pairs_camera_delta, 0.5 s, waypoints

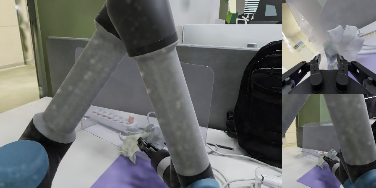R 20 184 918, -40 -28 87, 71 52 49, 46. Camera 555, 0 -95 -31

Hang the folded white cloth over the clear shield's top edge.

position x=-3 y=+4 z=-3 rotation rx=+0.0 ry=+0.1 rz=+0.2
